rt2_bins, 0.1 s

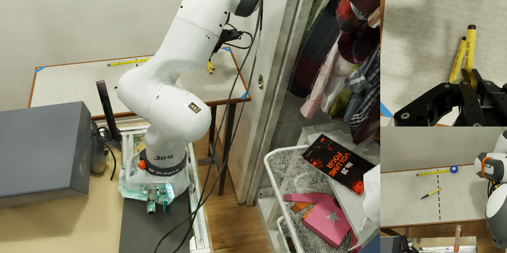R 609 -162 13, 0 0 -100, -37 93 0, 10. Camera -564 -47 932, 65 -2 -76, -3 -100 0

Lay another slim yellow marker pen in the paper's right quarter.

0 133 120 127 128 129 116 255
